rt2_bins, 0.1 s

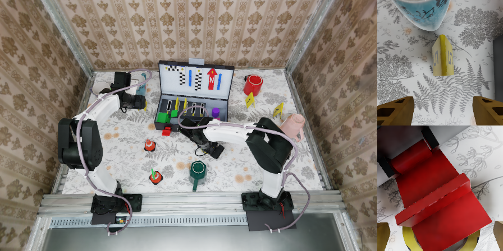R 244 -76 33, 27 -21 -94, -63 -78 -1, 92. L 430 256 114, 52 -6 -85, -11 -99 1, 50. Camera -159 8 901, 51 0 -86, -1 -100 -1

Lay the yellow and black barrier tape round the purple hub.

0 128 128 128 128 128 128 10 128 128 128 128 128 128 120
